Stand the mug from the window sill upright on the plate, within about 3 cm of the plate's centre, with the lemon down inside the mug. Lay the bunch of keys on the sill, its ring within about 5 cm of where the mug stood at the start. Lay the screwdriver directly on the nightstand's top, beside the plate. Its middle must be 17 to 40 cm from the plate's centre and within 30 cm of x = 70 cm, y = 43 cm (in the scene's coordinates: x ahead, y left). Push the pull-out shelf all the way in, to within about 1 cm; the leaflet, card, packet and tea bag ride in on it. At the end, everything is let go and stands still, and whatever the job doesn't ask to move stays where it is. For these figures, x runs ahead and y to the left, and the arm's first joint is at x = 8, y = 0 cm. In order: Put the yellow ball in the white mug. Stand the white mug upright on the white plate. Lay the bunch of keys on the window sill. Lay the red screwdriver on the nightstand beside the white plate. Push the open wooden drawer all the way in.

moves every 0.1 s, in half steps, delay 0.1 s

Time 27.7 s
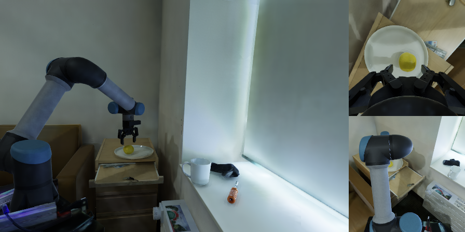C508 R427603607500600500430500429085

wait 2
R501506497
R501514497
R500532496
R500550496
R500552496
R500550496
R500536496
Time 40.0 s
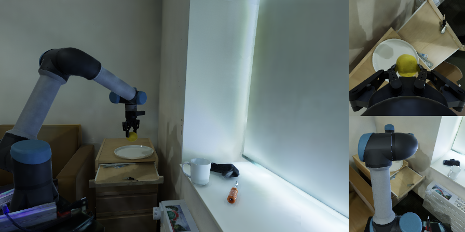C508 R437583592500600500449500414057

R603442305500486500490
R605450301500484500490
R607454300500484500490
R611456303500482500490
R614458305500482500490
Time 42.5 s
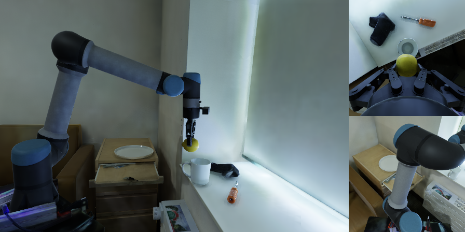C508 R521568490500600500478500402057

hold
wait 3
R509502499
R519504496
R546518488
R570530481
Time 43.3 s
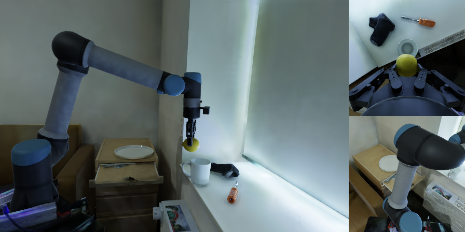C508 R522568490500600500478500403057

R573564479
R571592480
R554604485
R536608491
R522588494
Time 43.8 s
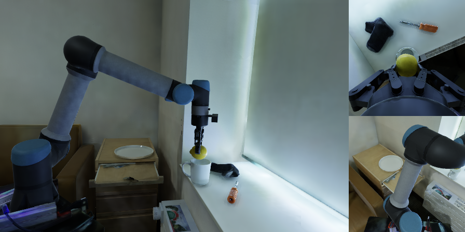C508 R531577488500600500478500403057

R511570496
R507548496
R505530497
R505518497
R503510498
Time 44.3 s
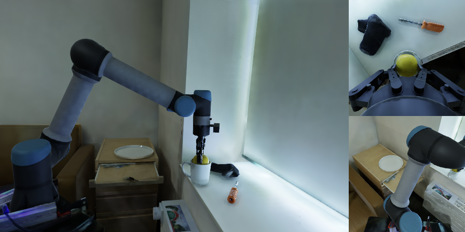C508 R532586487500600500478500403057

R503508498
R503506498
R503504498
R503504498
hold
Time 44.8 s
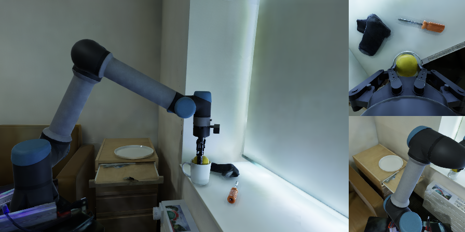C508 R533588487500600500478500402057

hold
hold
hold
hold
R498498501500500500514
R498498501500500500510
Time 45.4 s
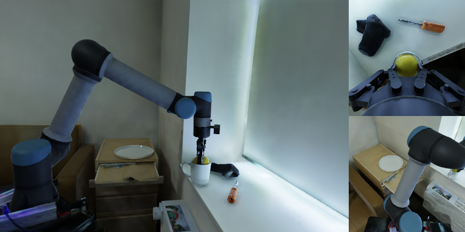C508 R533588487500600500478500402057

R498498501500500500510
R498498501500500500510
R500498500500500500507
hold
hold
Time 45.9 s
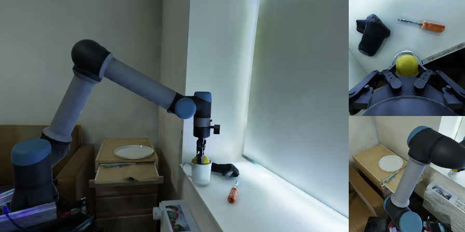C508 R533588487500600500478500402067

R500496500
hold
hold
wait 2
R500488500
R498478501
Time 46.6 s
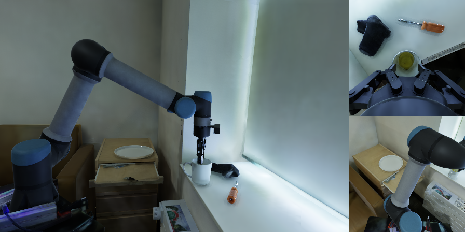C508 R533587487500600500478500402067

R501466509500500500487
R504454519500500500487
R509466541500500500470
R513480559500500500471
R513494564500498500474
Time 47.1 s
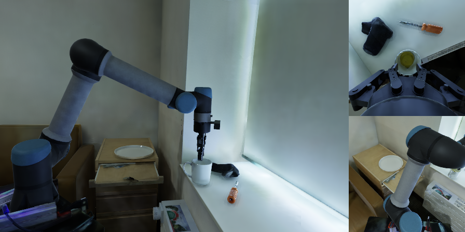C508 R533582489500600500478500403055

R512504562500498500475
R510508545499498503489
R505510529499500503492
R503508517
R501508509
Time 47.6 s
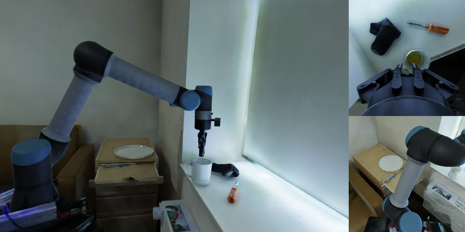C508 R535582496500600500478500402030

R500508504
R499508503
R499506503
R499506503
hold
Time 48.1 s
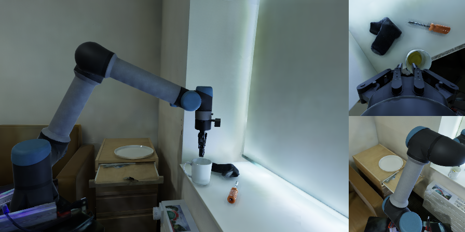C508 R535582497499600500478500402030

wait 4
R502506499
R502514499
R502532499
R501550497
R501552497
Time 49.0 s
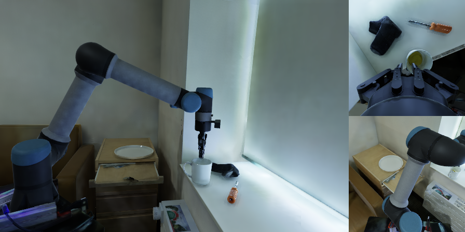C508 R535585498499600500478500402030

R501548497
R502536499
R502524499
R502514499501500497470
R501508497501500497470
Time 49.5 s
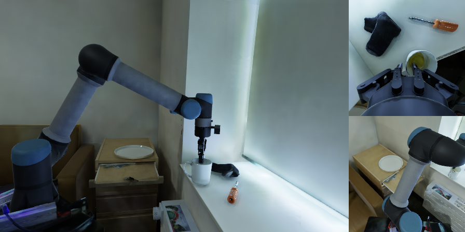C508 R535590498499600500478500402030

R501504497501500497470
hold
R502498499500500500485
R500498500500500500493
R500498500500500500493
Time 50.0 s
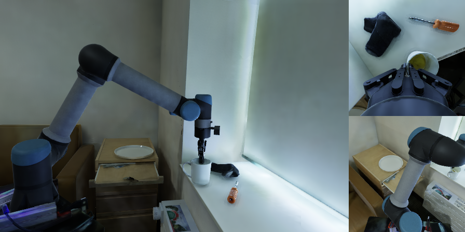C508 R535591497500600500478500402007

R499498498500500500493
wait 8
R500486500
R500474500
R496438500
R494406501
R465396506501500502494
R438394512500502500494
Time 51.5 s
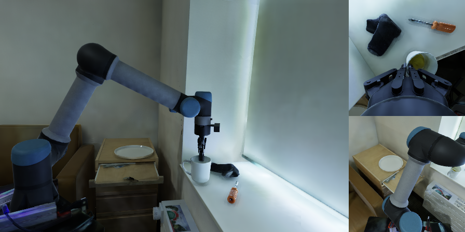C508 R535586497500600500478500402006

R389418527498502501494
R348444536
R316466550
R297480561497502502494
R292488575
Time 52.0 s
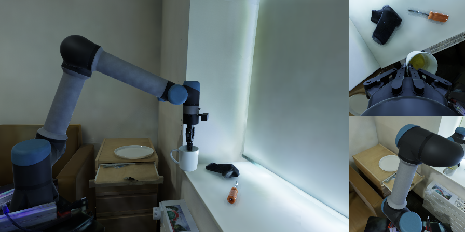C508 R518576501500600499477499403006

R291490590497504499494
R298492606
R303494620497504499494
R318496637496504500494
R328496650496504500494
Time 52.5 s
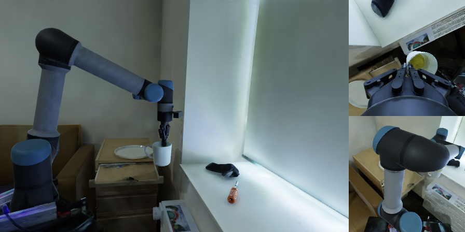C508 R488576515499600498476498403006

R344498666496504500494
R355498678496504500494
R371498689496504500494
R383500698496504500494
R400500707496504500494
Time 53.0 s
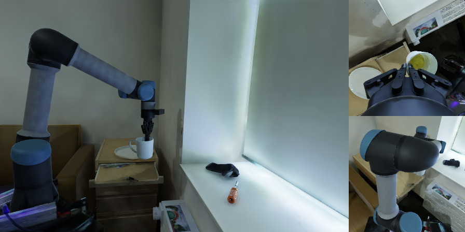C508 R464577543499600496473495404006

R413502714495504503494
R423502719495504503494
R430504720495504503494
R434504722
R435504724
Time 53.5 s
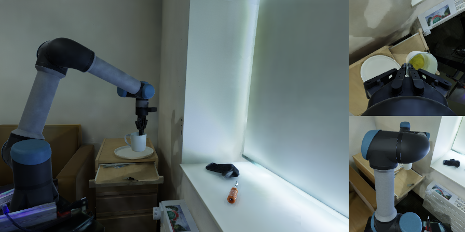C508 R453577572498600494472493404006

R435504724497504502494
R435504724
R437516716
R439530708
R448564670
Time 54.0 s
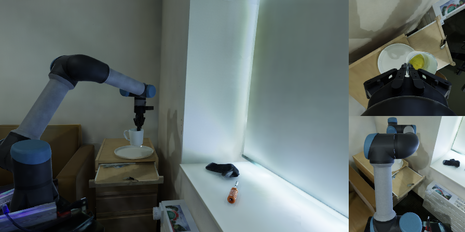C508 R444579609497600492470492405006

R457594638
R469606591
R479606556
R487584533
R492560518
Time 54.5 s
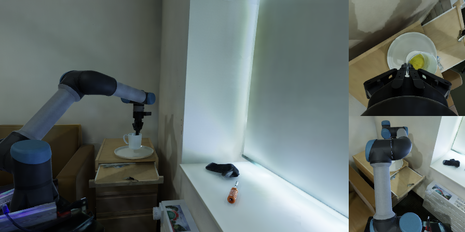C508 R439592625497600492470491405006

R494536510
R496518505
R498508504
R497502502
hold
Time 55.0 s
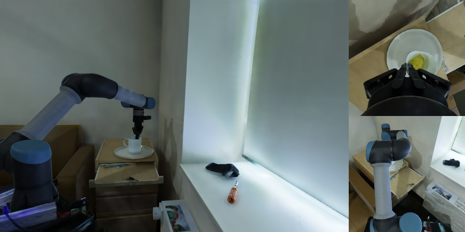C508 R439598626497600492470491405006

hold
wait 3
R498500501500500500522
R498500501500500500522
R498500501500500500522
R498500501500500500522
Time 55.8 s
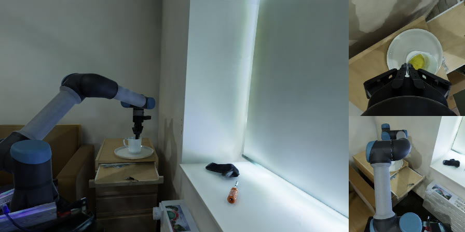C508 R439598626497600492470491405011

R498500501500500500511
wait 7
R502484499
R502470499
R502432496
R500398493
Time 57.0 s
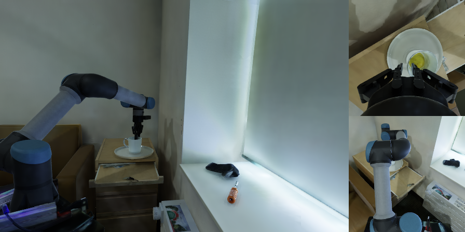C508 R438597627497600492470492405028

R504392463
R507394436
R511422386500502500500
R514448344502504499500
R518470310502506499505
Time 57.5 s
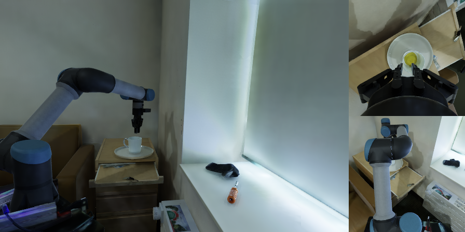C508 R439584620497600492470492405028

R520484290503506498505
R521490278503508498507
R520494274505508497507
R520496270505508497505
R520498270505508497500
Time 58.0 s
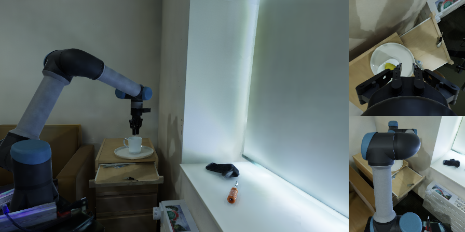C508 R442581590497600494466493406034

R520498270505510497505
R518498271505510497505
R519508272505510497500
R518518273505510497500
R517554292505508497500
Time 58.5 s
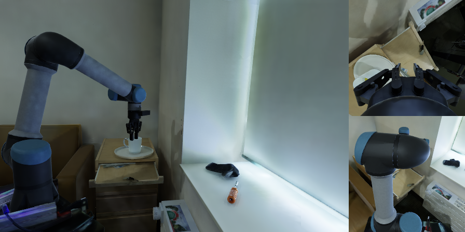C508 R445581556498600496462496408039

R513588310505508497500
R510634356505508497506
R505668396505506497506
R501682437503506498508
R499686466503504498508
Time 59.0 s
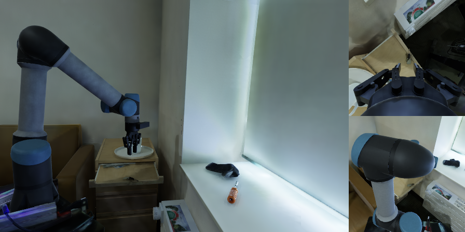C508 R448596531500600499458499409042

R497656483
R495624491
R497582495
R498550497
R498526497
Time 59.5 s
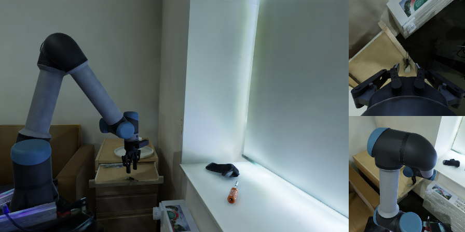C508 R448617528500600500457500410047

R498514497
R498506497
R498504497
hold
hold
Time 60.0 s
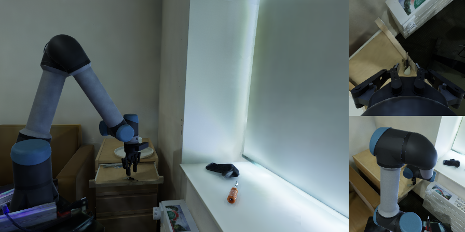C508 R447620528500600500457500410047

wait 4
R501504502
R502510499
R503526498
R504540495
R502542496
R502540496
R502528499
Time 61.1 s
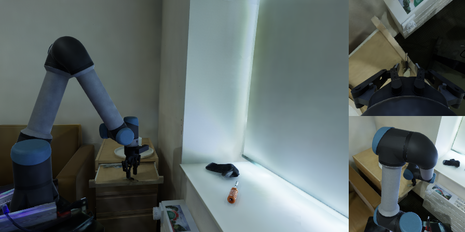C508 R448624528500600500457500410047

R502518499
R500510500
R500506500
hold
hold
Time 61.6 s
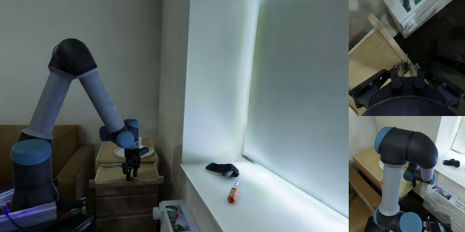C508 R448627527500600500457500410047

hold
hold
hold
R500500500500500500460
R500500500500500500460
R500500500500500500460
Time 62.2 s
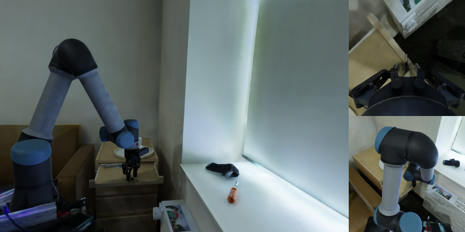C508 R448627527500600500457500410047

hold
R500500500500500500467
R500500500500500500482
R500500500500500500490
R500500500500500500490
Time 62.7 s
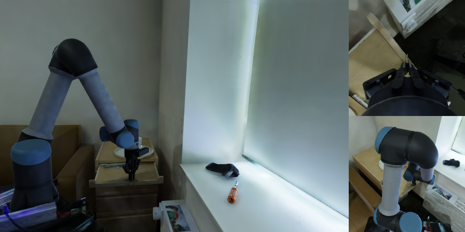C508 R448627527500600500457500410009

R500500500500500500490
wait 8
R500486500
R500470500
R500430500
R500392500500500500493
R510350497500494500494
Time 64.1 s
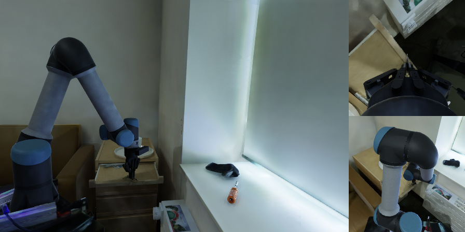C508 R448624527500600500457500410006

R520318491500490500494
R556318477500482500494
R588326461500478500494
R629362444500472500494
R659394432500468500494
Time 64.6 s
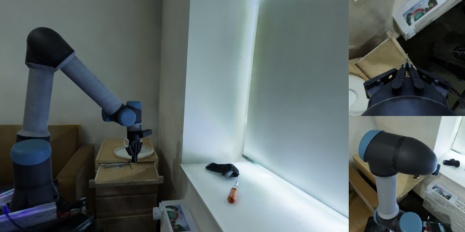C508 R454600525501600500463500407006

R682424423498464501494
R695446418498462501494
R702460414499460503494
R706470412499458503494
R707478411501456502494
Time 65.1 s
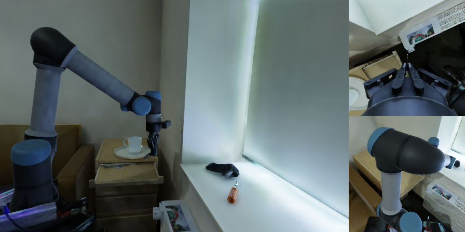C508 R483588514500600500483500402006

R710482412500456500494
R710488412500458500494
R710492412500460500494
R711496414500462500494
R709498415498464501494
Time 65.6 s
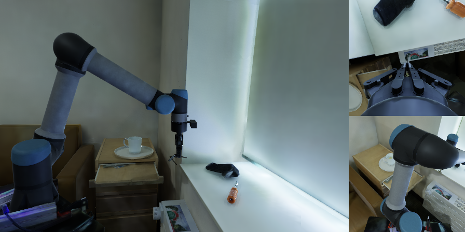C508 R515586501501600500505500400006

R693516419499470503494
R676532425499474503494
R630572442499480503494
R590608455500484500494
R550618471500490500494
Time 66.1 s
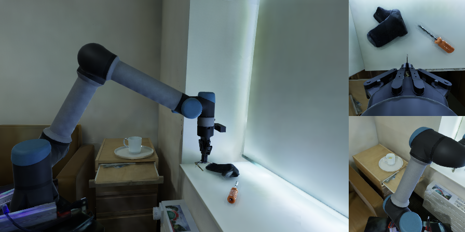C508 R539590491500600500518500402006

R524618482
R510596490
R501576495
R500550496
R499530498
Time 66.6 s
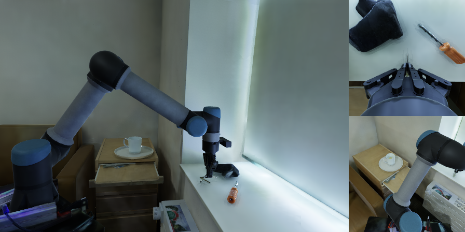C508 R544605488500600500521500402006

R499516498
R499508498
R499504498
hold
hold
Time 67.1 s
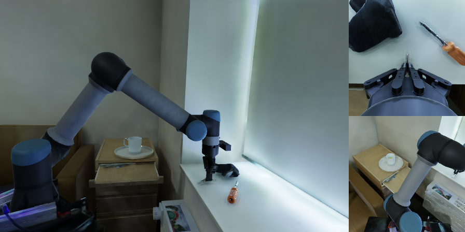C508 R543608488500600500521500402006

hold
R500498500500500500528
R500498500500500500528
R500498500500500500528
R500498500500500500528
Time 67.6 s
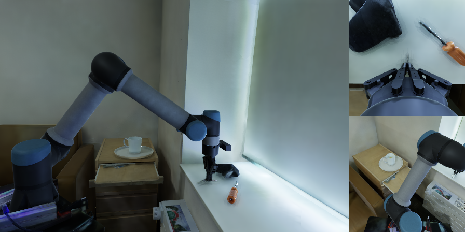C508 R543608488500600500521500402012

R500498500500500500516
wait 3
R500484500
R500472500
R503440494502492499500
R509412488502482496500
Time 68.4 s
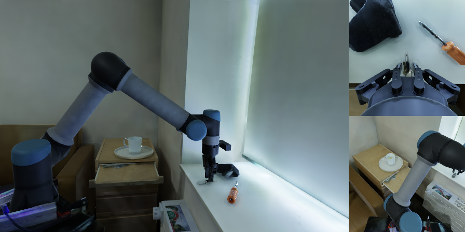C508 R543607488500600500522500402034

R526410460507460492507
R539416436511440487507
R553442412515420482512
R560464396518406478512
R565484389519398477510
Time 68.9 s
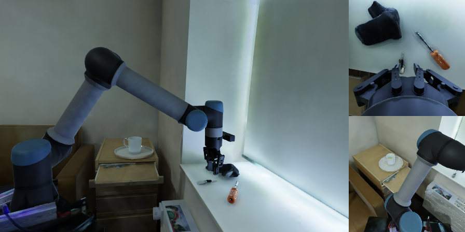C508 R547597481503600505543503410041

R570498384520394475510
R570512381518396476510
R571526379518400476510
R560530396514422480507
R551532416510442485507
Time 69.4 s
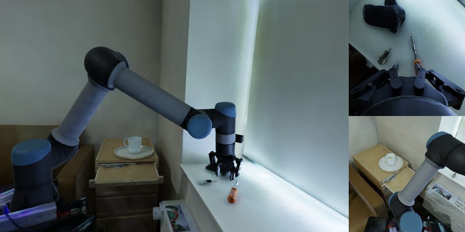C508 R557597464509598519583503445053

R533526444506464490500
R521518467504480495500
R511512482503490498500
R507506492
R502504496
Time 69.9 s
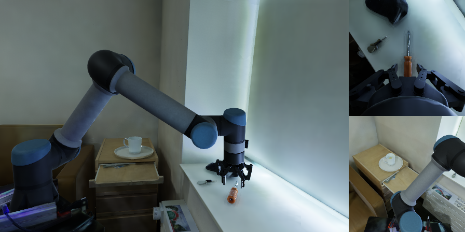C508 R561600456510597524592500462058

hold
hold
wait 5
R501506502
R504514502
R505534504497504499500
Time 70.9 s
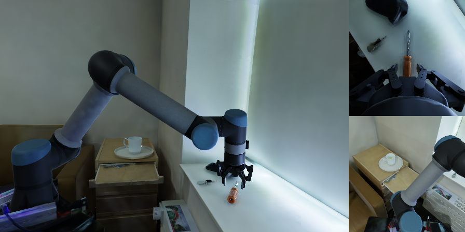C508 R562601455509596525593501462058

R507550505499506498500
R507552505
R505550504
R505536504
R502522503
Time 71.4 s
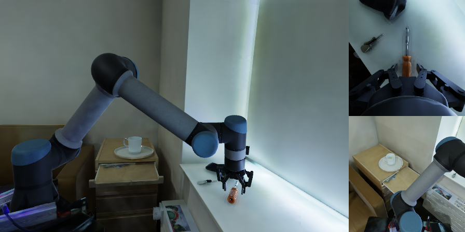C508 R562607455510597524592501460058

R502512503
R500506504
R500504504
R500502504
R500502504
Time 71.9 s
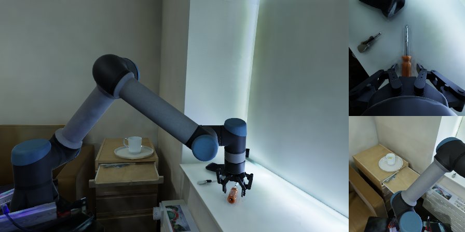C508 R563609456510597524592500460058

hold
hold
hold
R502500499498500501460
R501500497498500501460
